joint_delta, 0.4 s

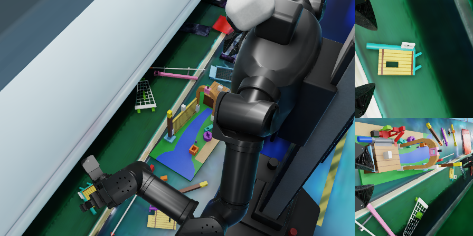R joints 6 -105 59 -104 -46 -46 27, 234 -317 189, 26 78 -57, 95 -31 0, 22. L joints 10 36 11 -112 -10 65 -46, 400 455 69, 45 -6 -89, -38 -91 -13, 84. Camera -68 731 1265, 26 -50 -83, -89 -46 0

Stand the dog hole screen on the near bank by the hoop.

R500500500500500500500499 L452520455545501520485501
